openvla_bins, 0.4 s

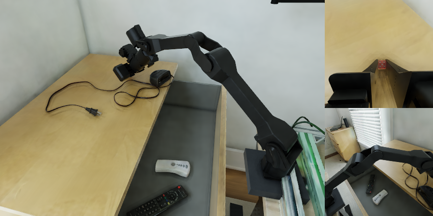R -150 -151 929, -52 29 80, 65 -48 60, 11. Camera 472, 0 -79 -62

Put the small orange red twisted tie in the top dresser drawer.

133 116 112 128 128 128 0
